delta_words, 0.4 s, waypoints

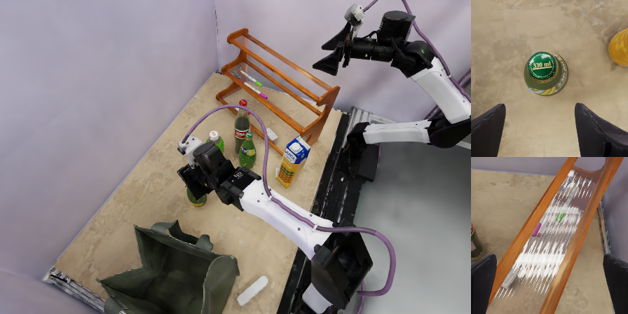R 274 476 718, -88 17 45, 43 -11 89, 90. L -113 670 369, -56 64 53, 69 1 72, 59. Camera 874, 0 83 56, 100 0 0

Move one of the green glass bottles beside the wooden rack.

R right 0 L left 5 up 19 away 10 tipaway 3 cw 1 tipleft 3 close 1
